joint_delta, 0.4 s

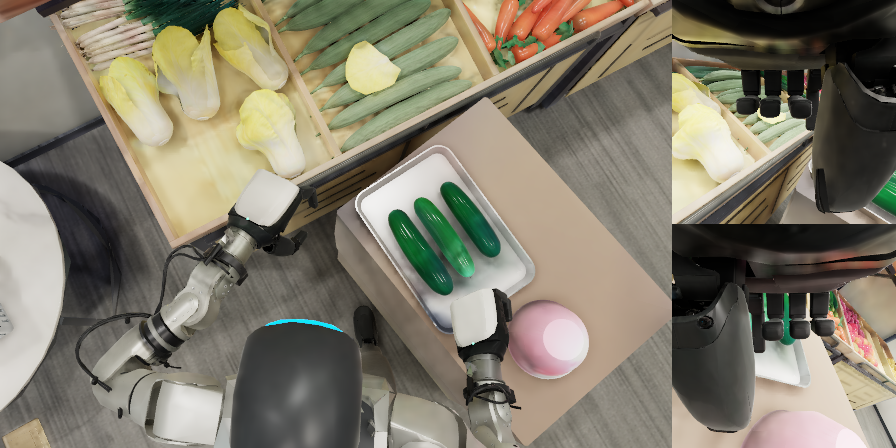R joints 43 -60 18 -24 -89 32 -7, 149 -298 354, 12 -18 -98, 90 44 3, 48, tips -59 71 183, -64 136 187, -53 90 120, -71 98 115, -89 105 108. L joints -14 48 -28 -34 34 23 -14, 291 43 442, 13 -62 -78, -91 25 -35, 44, tips -27 -72 187, -29 -133 195, -30 -90 129, -51 -94 125, -70 -100 123. Camera 105 -25 1346, 20 2 -98, 9 -100 0

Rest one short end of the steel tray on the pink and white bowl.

R456507529528447488532499 L500500500500500500500507i500501500
